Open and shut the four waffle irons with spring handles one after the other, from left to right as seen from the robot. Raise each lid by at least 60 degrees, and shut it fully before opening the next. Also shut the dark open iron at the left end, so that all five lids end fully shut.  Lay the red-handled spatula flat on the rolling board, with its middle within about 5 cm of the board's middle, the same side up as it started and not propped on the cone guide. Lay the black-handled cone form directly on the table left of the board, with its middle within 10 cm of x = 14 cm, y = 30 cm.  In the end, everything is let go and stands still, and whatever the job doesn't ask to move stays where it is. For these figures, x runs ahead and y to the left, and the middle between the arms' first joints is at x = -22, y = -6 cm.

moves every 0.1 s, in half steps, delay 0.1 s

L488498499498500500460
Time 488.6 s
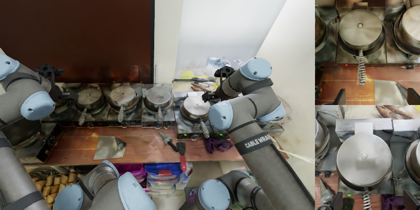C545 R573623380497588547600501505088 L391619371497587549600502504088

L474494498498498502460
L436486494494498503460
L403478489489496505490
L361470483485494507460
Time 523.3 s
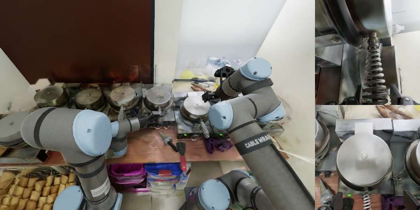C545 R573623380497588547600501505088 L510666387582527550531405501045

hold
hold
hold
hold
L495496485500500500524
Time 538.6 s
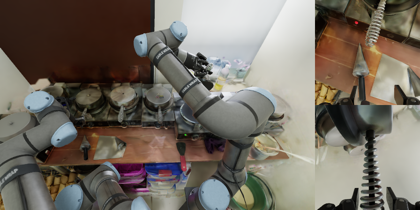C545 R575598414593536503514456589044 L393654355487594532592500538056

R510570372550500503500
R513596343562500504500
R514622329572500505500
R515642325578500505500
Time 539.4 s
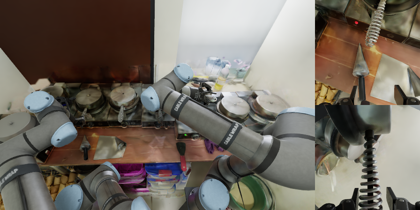C545 R577623381592531522515418555044 L393654355487594532592500538056

R512702393582500504500
R511704411580500504500
R508684434568500503500
R504662454558500504500
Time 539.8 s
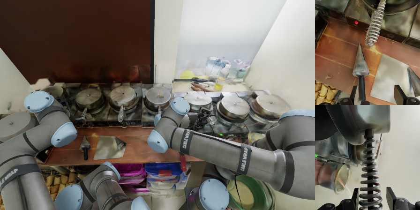C545 R577647367592524531516404524044 L393654355487594532592500538056

R503628472544500502500
R499600486534500501500
R499566492522500500500
R498542496514500499500
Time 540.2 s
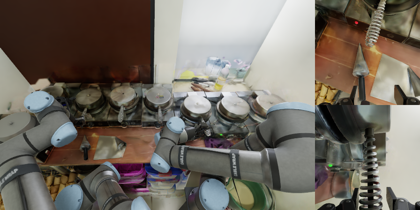C545 R577664363592518536517402504044 L393654355487594532592500538056

R500522498508500501500
R500512498
R500506498
hold
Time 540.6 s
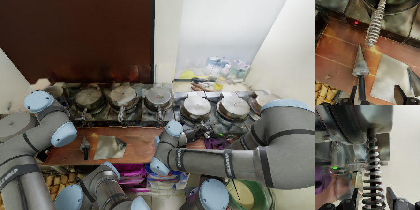C545 R577668363592516536518402499044 L393654355487594532592500538056

hold
hold
hold
hold
R497498488500500500524 L512504499
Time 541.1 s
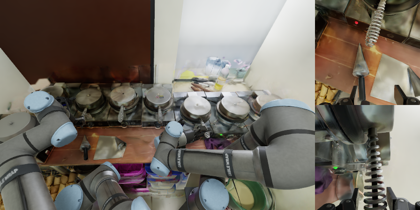C545 R577668363592516536518402499044 L393654355487594532592500538056

R494498475500500500524 L526506499498502500500
R488496441500500500524 L563516496494506497500
R483494410500502500524 L597526493490510497500
R473490385490512519513 L642536490486514495500
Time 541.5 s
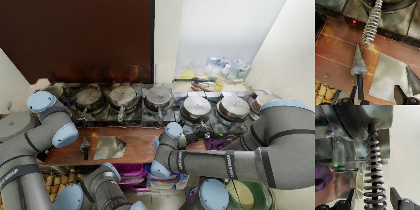C545 R576668360592516536518402499061 L396655355488594531593500537056

R466484368480524538500 L674546485482518494500
R475466389468534565500 L699552481481522492500
R482450414459540589500 L711556476481522492500
R529426449460540603500 L720558473480524494500
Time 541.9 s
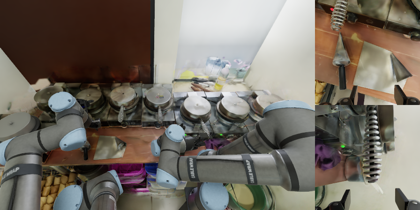C545 R573666346591531527531405503068 L415660354492596526595499531056

R571406475467538613500 L722558471482524494500
R616384507485532615500 L724558469484522494500
R648368528501528613500 L724558469486522497500
R668358550520522602500 L724556467488520497500
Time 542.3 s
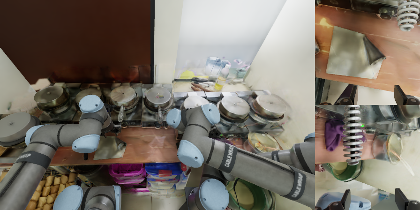C545 R579657342571571504570429508068 L442667351497598519598499521056

R681352566535520592500 L724556465488520499500
R684354574550514581500 L724558465490518499500
R683358578559512574500 L724558465492516501500
R662378572558508562500 L723560463494514501500
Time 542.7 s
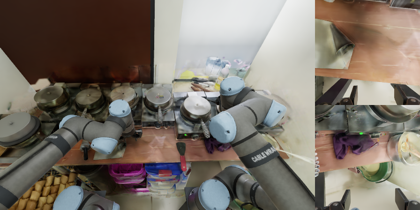C545 R598642349535593506594465495068 L468673348500599514599499513056

R642396566557504554500 L723562463496514502500
R605424552546502543500 L721566463498512502500
R572448541535500534500 L719568463500510502500
R544468526522500522500 L718574465502510502500
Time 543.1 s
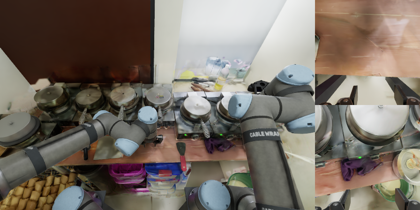C545 R614630356512596526599491487068 L495680344500599512600500507056

R525480516513500513500 L716578465504508502500
R513488509507500507500 L714584466506508503500
R508492505 L712588466508508501500
R504494502 L692594472508506501500
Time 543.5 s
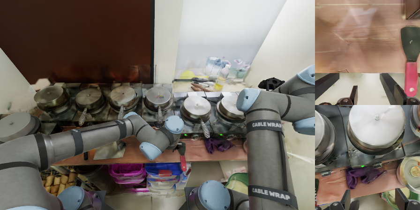C545 R618627359505594533599500487068 L521689340499599513600500504056

R504496502 L673600478508506499500
R502496500 L619598493506504499500
L572594505
L537568508
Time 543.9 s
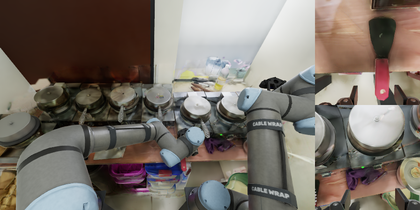C545 R618627359504594534599500487068 L541701338500599516600500501056

L515546508
L506526505
L502514502
L500508500
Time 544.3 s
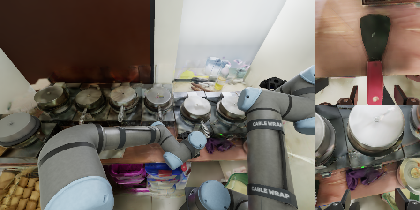C545 R618626359504594534599500487068 L545707339500599517600500501056

L500504500
hold
hold
hold
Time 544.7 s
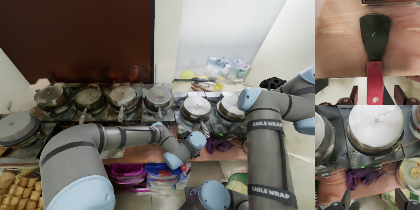C545 R618626359505594534599500487068 L545708339500599517600500501056

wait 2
L500518500
L502534500
L504568502500498500500
L506596505
L505594509
L503584512
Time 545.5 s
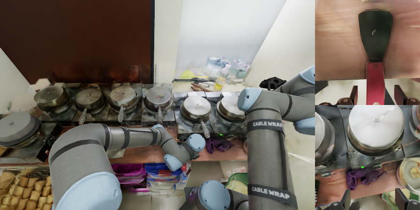C545 R618626359505594534599500487068 L545715339500599517600500501056

L501560510
L499538508
L500520504500498500460
L500508502500498500460
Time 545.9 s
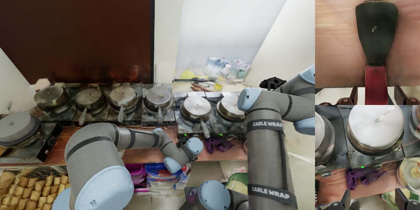C545 R618627359505594534599500487068 L545723340500599517600500502056

L500502502500500500460
hold
L500498502500500500460
L500498500500500500466
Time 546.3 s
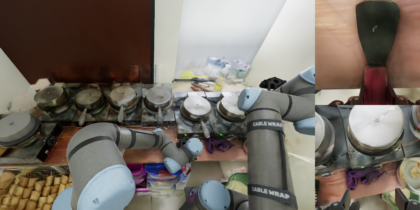C545 R618627359504594534599500487068 L545724340500599517600500502034

L500498500500500500466
L500498500500500500466
L500484500
L500468500
L492436497
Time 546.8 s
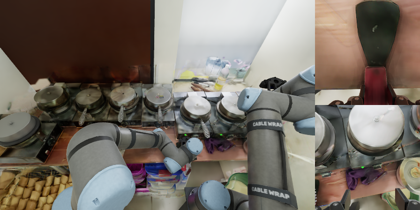C545 R618626359504594534599500487068 L545724340499599517600500502034

L486408497500502500490
L434404496496512504490
L384410495491522505490
L339428501489526505490
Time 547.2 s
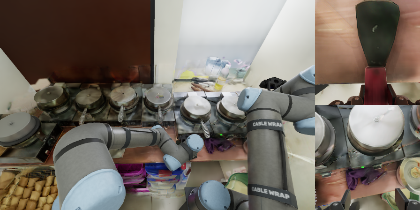C545 R618626359504594534599500487068 L542715340499599516600501500034

L311446506487526505490
L299456519490516501490
L294460530492506499490
L291464540496494498490
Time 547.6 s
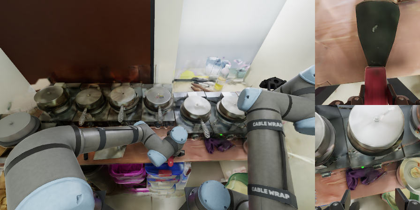C545 R618626359504594534599500487068 L521707341498599512600503491034

L293464544500486496490
L291466542502480496490
L292470536504476496490
L289474526504474496490
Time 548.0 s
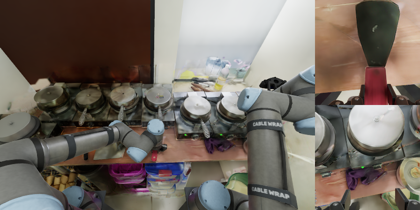C545 R618626359504594534599500487068 L496702347499599511600501495034

L287478518506472499490
L286484512506472499490
L286490508508470499490
L286496506508468501490
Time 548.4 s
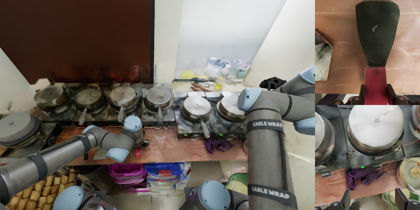C545 R618626359504594534599500487068 L470699350499599513600500506034

L284502507510466501490
L286514508510466501490
L286526510508464503490
L294550512504466500490
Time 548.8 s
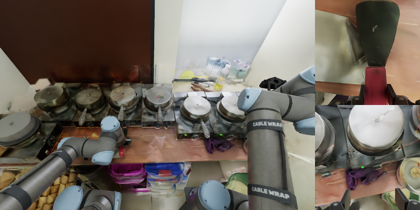C545 R618626359504594534599500487068 L444699351497599516598500520034

L301570517500466500490
L348600517498474500490
L390624520498482498490
L445618513498492500490
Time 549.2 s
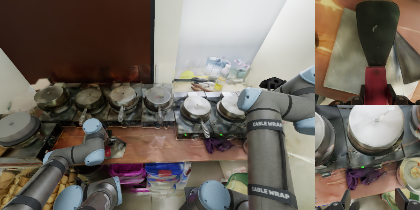C545 R618626359504594534599500487068 L421707354494598517594500533034

L485606509
L502572504
L508546501
L506524501
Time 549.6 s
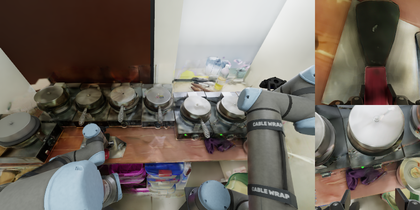C545 R618626359504594534599500487068 L416720355494599516593500536034

L504512500
L502506500
hold
hold
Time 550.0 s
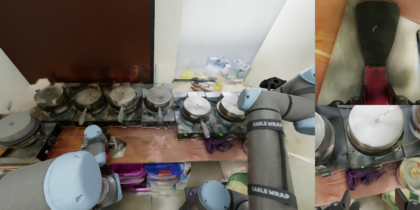C545 R618626359504594534599500487068 L417722355494599516593500536034

hold
hold
hold
L500498500502500500524
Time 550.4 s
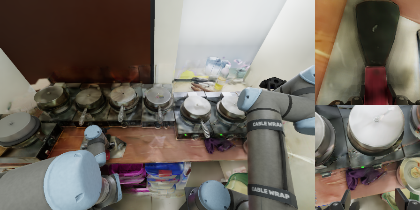C545 R618626359504594534599500487068 L417722355494599516593500535034

L500496500502500500524
L500484498502500500524
L500472498500500500524
L503436492500500500523
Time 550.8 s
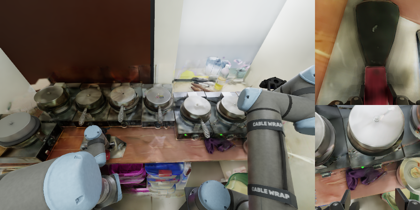C545 R618626359504594534599500487068 L417722355494598516593500536044

L505400488500500500506
L505372486
L506352482
L505370488
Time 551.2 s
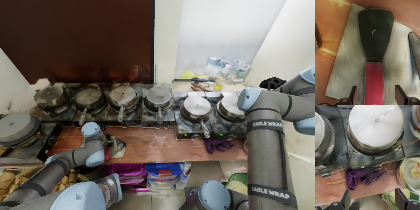C545 R618626359504594534599500487068 L417712354494598516593500536058

L503392492
L502428496
L500456498
L500476500
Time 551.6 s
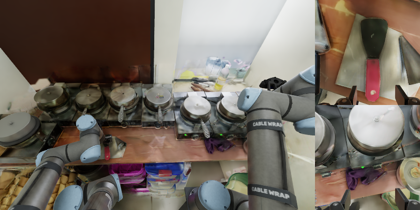C545 R618627359504594534599500487068 L418698353494598516593500536059

L500488500
L500494500
L500496502
hold
